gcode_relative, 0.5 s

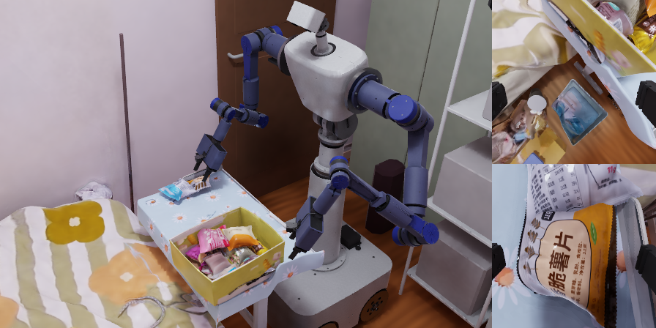R 423 -251 78, 49 -7 -87, -12 -99 1, 81. L 471 413 213, 32 -27 -91, -64 -76 0, 82. Camera 1245 1294 1315, -46 -68 -56, -83 56 0

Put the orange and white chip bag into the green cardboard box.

T1 G91 G1 X5.9 Y2.3 Z-12.2 A0.0 B-0.1 C0.5 S68.4
T2 G91 G1 X0.0 Y0.0 Z0.0 A0.0 B0.0 C0.0 S82.0
